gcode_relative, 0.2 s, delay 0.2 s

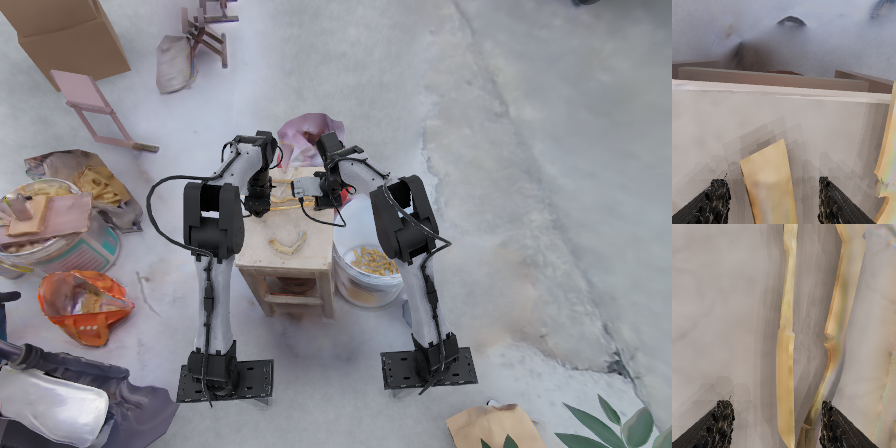R 459 9 26, 17 38 -91, 97 11 23, 42. L 452 176 16, 0 16 -99, 100 -4 -1, 42. Camera -126 -10 874, 51 -3 -86, -6 -100 0

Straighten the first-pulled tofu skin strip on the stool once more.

T1 G91 G1 X0.8 Y0.3 Z-0.2 A0.0 B0.0 C0.0 S41.3
T2 G91 G1 X-1.3 Y0.5 Z-1.0 A0.0 B0.0 C0.0 S41.5
